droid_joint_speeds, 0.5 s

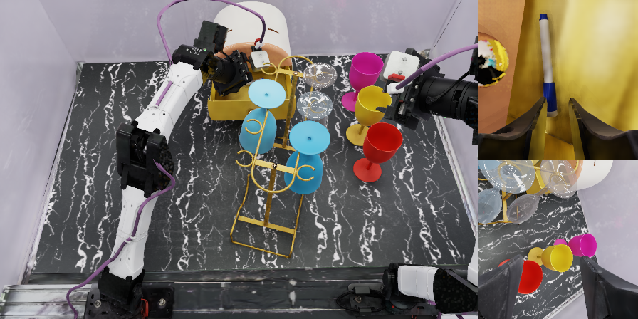R joints -5 73 105 -71 -45 -69, 284 -230 401, 61 65 -45, 76 -31 57, 60. L joints -22 139 138 -51 20 52, 541 50 138, 40 -54 -74, -92 -26 -31, 24. Camera -173 23 951, 51 2 -86, -1 -100 -3

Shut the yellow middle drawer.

[0.00, 0.00, 0.00, 0.00, 0.00, 0.00, 0.34, 0.02, -0.15, -0.04, -0.09, 0.03, -0.04, 0.74]
